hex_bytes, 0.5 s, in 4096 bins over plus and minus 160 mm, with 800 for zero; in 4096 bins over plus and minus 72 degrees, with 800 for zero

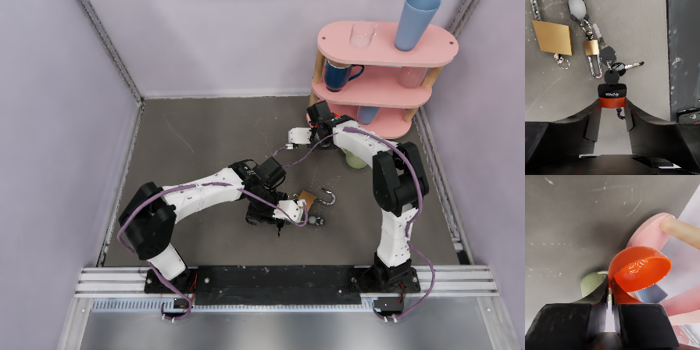R 204 866 613, 2 89 46, 1 -46 89, 5. L -22 869 347, 36 93 -11, -36 3 -93, 42. Camera 949, -3 87 49, 100 4 0

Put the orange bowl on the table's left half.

7FF7927958057FB810FFF80C80180D7FD8037FFFFF
